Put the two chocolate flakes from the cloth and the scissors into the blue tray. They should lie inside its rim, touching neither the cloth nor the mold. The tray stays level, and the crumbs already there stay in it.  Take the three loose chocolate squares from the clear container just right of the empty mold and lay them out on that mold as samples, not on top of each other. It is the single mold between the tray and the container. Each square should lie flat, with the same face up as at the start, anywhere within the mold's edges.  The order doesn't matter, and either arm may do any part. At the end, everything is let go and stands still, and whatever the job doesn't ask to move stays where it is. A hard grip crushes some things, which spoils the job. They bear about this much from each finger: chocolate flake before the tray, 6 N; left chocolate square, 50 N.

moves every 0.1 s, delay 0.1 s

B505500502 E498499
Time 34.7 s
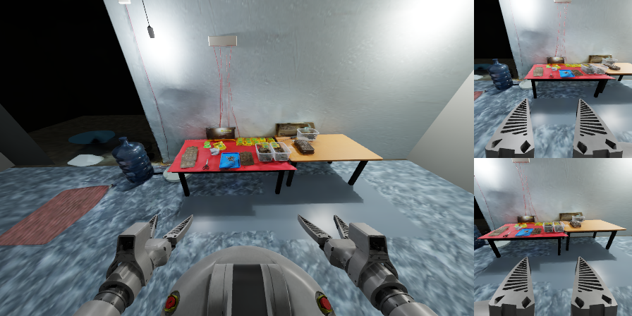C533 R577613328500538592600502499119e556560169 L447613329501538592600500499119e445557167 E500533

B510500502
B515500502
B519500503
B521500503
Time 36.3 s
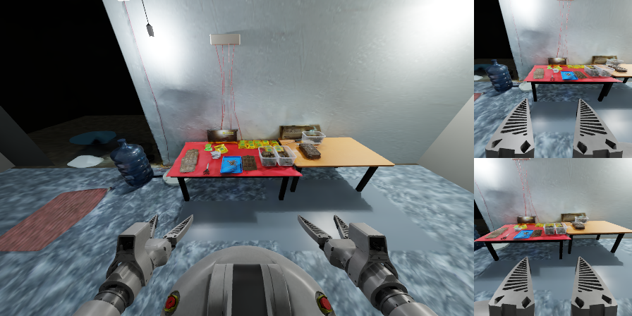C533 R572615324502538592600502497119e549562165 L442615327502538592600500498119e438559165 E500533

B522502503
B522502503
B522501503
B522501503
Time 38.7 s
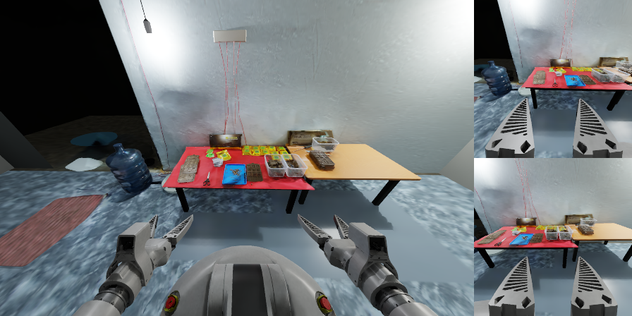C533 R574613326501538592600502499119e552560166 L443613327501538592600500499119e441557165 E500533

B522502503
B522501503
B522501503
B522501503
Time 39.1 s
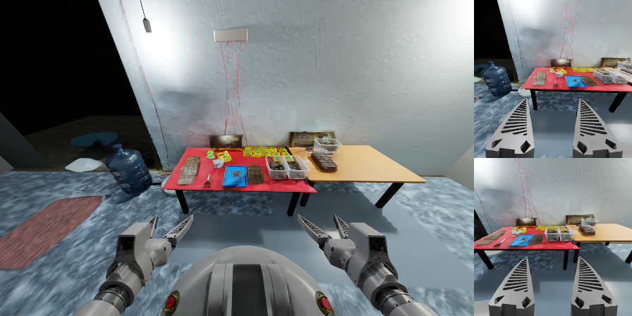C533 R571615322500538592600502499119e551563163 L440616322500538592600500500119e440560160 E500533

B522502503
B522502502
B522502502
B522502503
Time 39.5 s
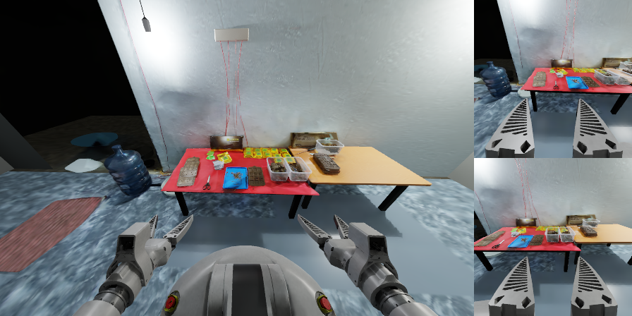C533 R572615325501538592600502498119e550562166 L442615327501538592600500499119e440559165 E500533

B522501503
B522501503
B523501503
B523502503
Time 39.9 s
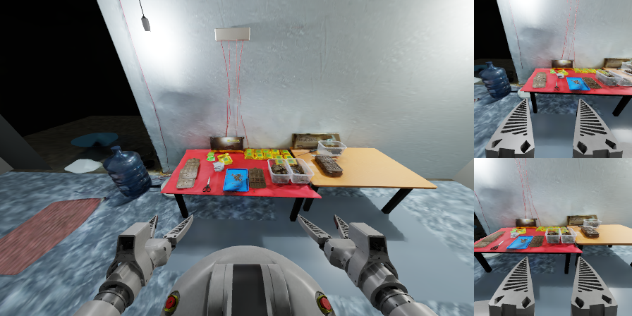C534 R571614327500538592600502500119e551561167 L441614327500538592600500500119e441558165 E500533

B523502503
B522502503
B522502502
B522501502
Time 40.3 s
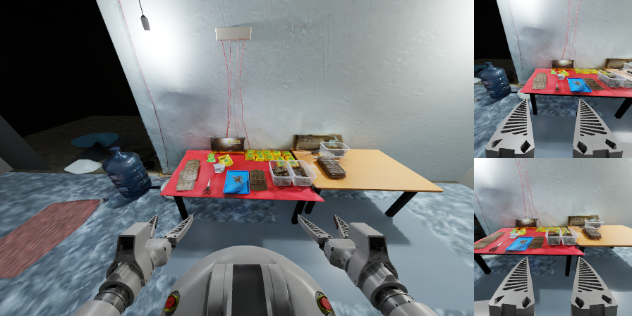C533 R571614324501538592600502498119e549561165 L441614326501538592600500499119e438558164 E500533

B522501503
B522501503
B522502503
B522502503
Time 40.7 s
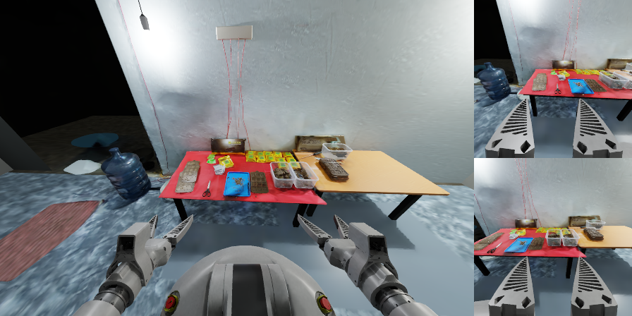C533 R568613330501538592600502499119e546560171 L437614331501538592600500499119e435557169 E500533

B522502503
B522502503
B522501502
B522501502
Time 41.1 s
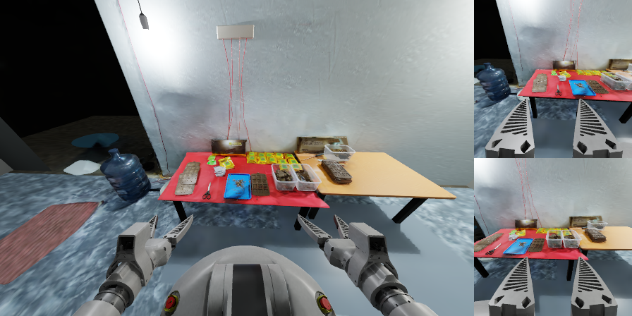C533 R574615329501538592600502498119e552562169 L443615330501538592600500499119e441559168 E500533

B522501503
B523502503
B523502503
B523502503
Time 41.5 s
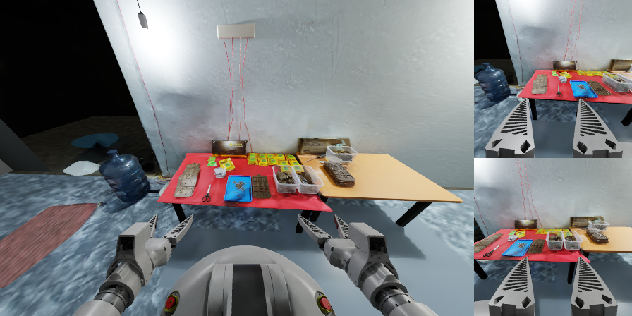C534 R576616328501538592600502498119e553563169 L446616330502538592600500498119e443560168 E500533

B522502503
B522501502
B522501502
B522501503
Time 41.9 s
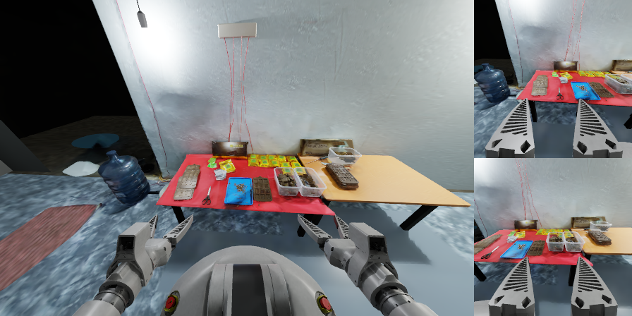C533 R575610324500538592600502499119e555557164 L445611324500538592600500500119e444554162 E500533

B522501503
B522502503
B522502503
B522502503
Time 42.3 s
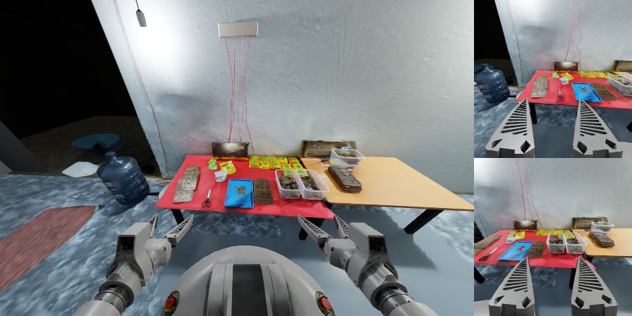C532 R572613321501538592600502498119e549561161 L441614323502538592600500498119e438558161 E500533

B522502503
B522501502
B522501502
B523501503
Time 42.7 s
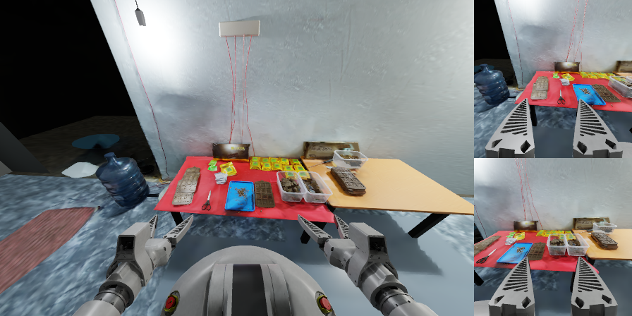C533 R571614328500538592600502499119e550561168 L441614329501538592600500499119e440558167 E500533

B523502503
B523502503
B522502503
B522502503
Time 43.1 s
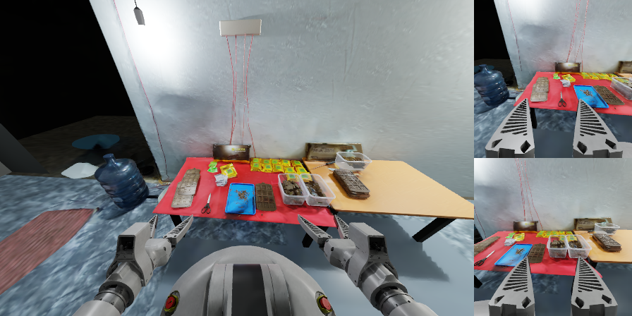C533 R570618327500538592600502499119e549565167 L439618327500538592600500500119e439562165 E500533

B522501503
B522501502
B522501502
B522501503
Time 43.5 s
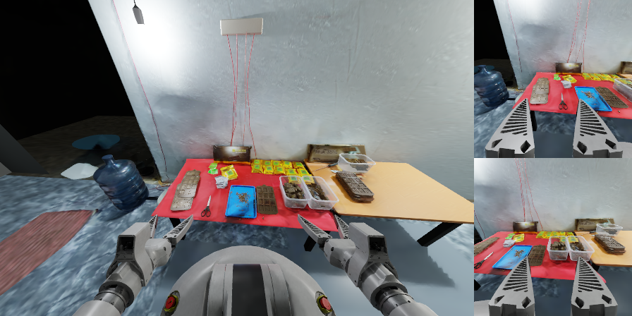C533 R570613325500538592600502499119e549560165 L440613325501538592600500499119e438557163 E500533

B522502503
B522502503
B522502503
B523502503
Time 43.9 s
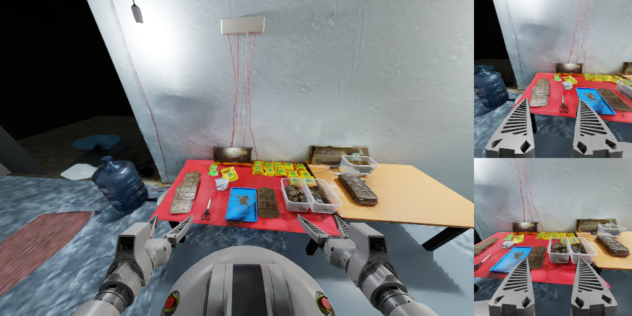C533 R573616327501538592600502498119e550563168 L443617329502538592600500498119e440560168 E500533

B523501503
B523501503
B522501502
B522501502
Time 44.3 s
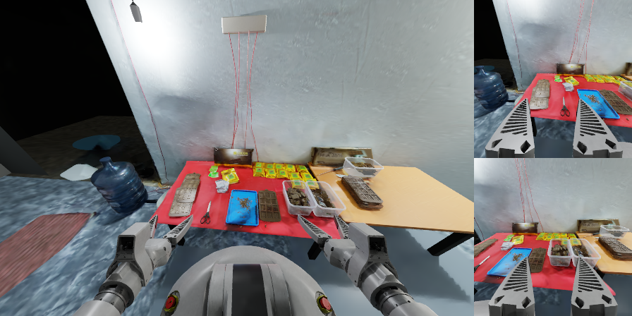C533 R572614326500538592600502499119e551562166 L442615326501538592600500499119e441559164 E500533

B522502503
B517502502
B512502501
B508501501
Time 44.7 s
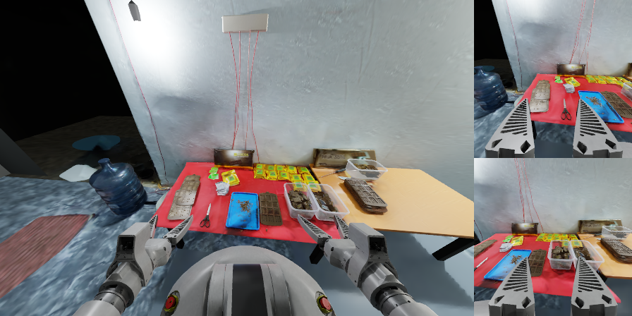C534 R573616325501538592600502498119e551563165 L443616327502538592600500498119e440560165 E500533

hold
hold
hold
hold
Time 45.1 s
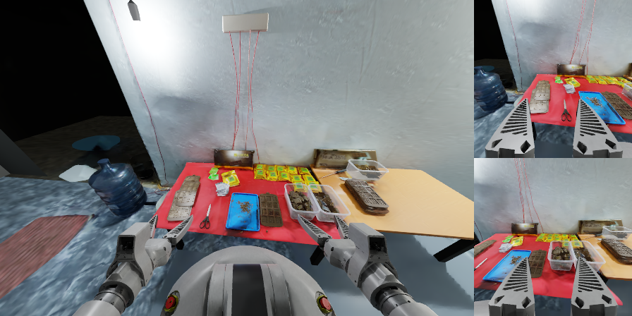C533 R569616326501538592600502498119e547563167 L439616328501538592600500499119e436560166 E500533

hold
L502502503496507500460
L504505505492514501460
L508503509492518501460
L509503510492518501460
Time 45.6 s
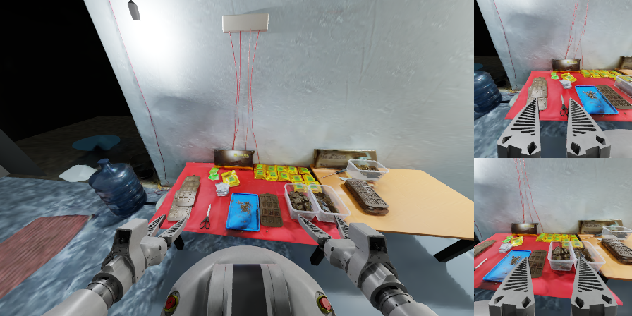C533 R569616326501538592600502498119e547563167 L439619328512546588599500486071e430564169 E500533

L508502510492518502466
L508501510492518503490
L507503510492518503500
L506503511492518504500e442501550
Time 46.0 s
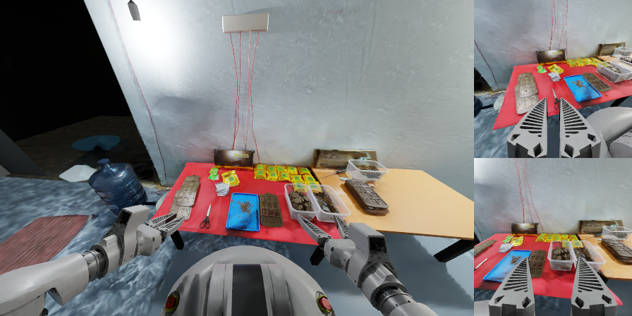C533 R569616326501538592600502498119e547563167 L441621330532557576592499462031e412573183 E500533

L505504510493518505500e443489551
L504505509493518506500
L504505508493518507500
L503504509493518507500
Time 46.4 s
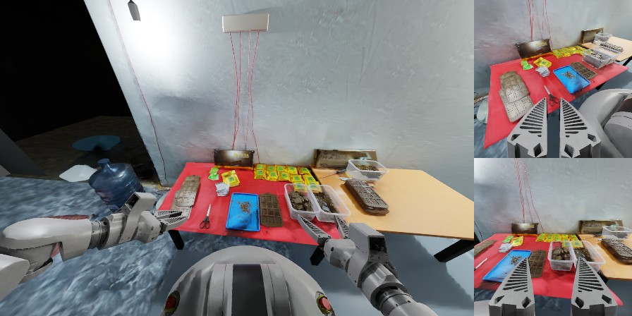C533 R569616326501538592600502498119e547563167 L443624333545567559580499440031e391570203 E500533

L504505508493518507500
L503504508494518508500
L504503509495518508500
L503503510496518508500
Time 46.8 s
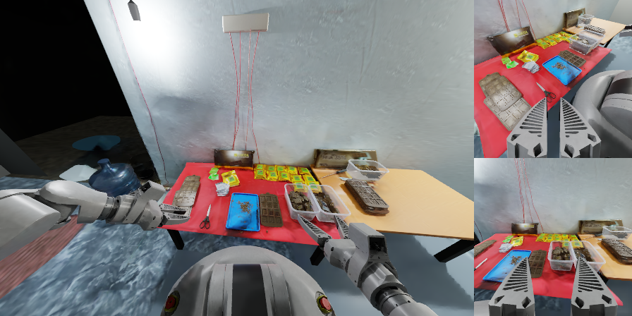C533 R569616326501538592600502498119e547563167 L445627335550577539563499422031e379558224 E500533

L503502510496518509500
L502502510497519509500e495457550
L502500511498519509500
L502500512498518509500
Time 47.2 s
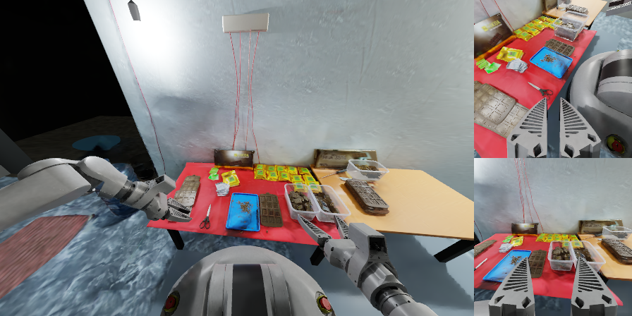C533 R569616326501538592600502498119e547563167 L447630337549585520541498409031e375544243 E500533

L501498514499518510500
L497491522502518510500
L502488526504521510500e503527540
L509488528504524510500e506531546
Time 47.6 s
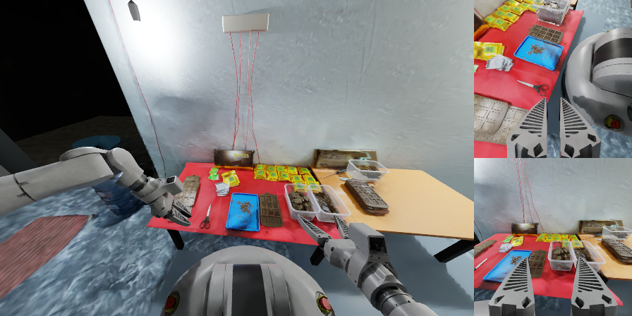C533 R569616326501538592600502498119e547563166 L445636336541591505522495403031e377535259 E500533

L513488528505525509500e509511549
L513487529505524508500e511488548
L507487529506522508500e511476542
L505488530507521508500e512473537
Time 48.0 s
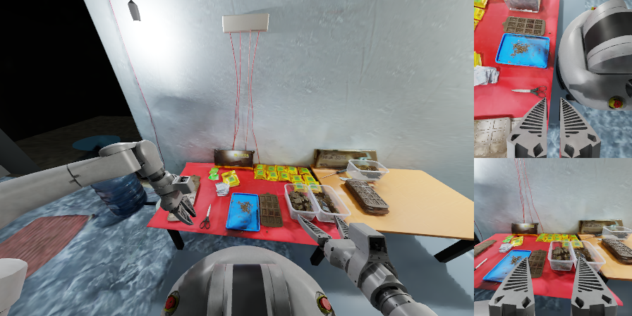C533 R569616326501538592600502498119e547563166 L448639339530595493493495400031e380539275 E500533

L505489529508521506500
L506489528507520505500
L506498518504520505500
L506497520506520505500
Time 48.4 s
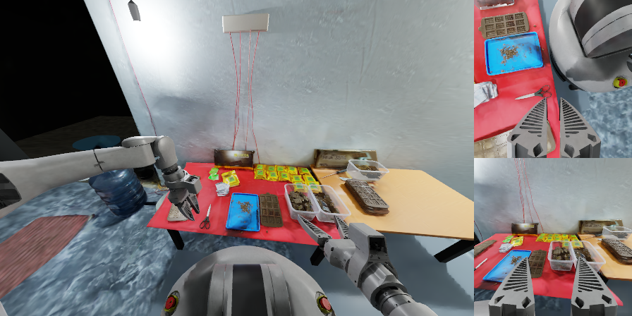C533 R569616326501538592600502498119e547563166 L449640345519598490466497406031e385532287 E500533

L506501516505520504500
L506505512503520503500
L506507512503520503500
L506507511504520503500
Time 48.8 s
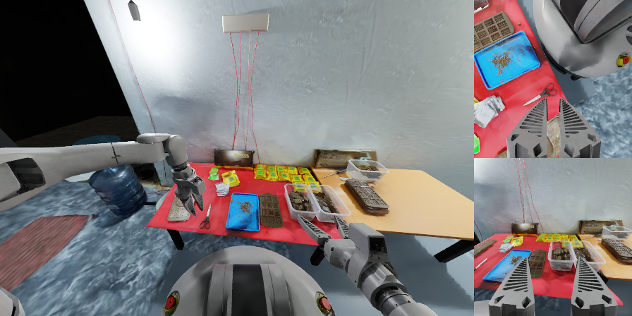C533 R569616326501538592600502498119e547563166 L451642351511599492442499418031e390529295 E500533

L506509509503521503500e515493517
L506510508502521502500e517491518
L507505516504521501500
L506507513503521502500
